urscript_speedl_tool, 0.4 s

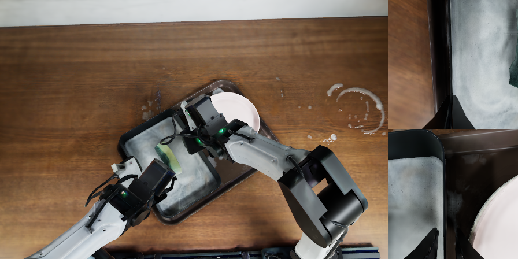R -10 855 309, -37 87 33, 84 16 52, 18. L -121 850 148, -1 95 31, 84 -16 53, 3. Camera 894, 0 93 35, 100 0 0

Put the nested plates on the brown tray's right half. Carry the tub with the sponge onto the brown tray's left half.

speedl(in_tool([0.042, -0.011, -0.071, -0.01, -0.04, 0.01]), a=5) # right
rq_move(204) # right
speedl(in_tool([0.000, 0.002, 0.000, 0.00, 0.02, 0.00]), a=5) # left
rq_move(162) # left
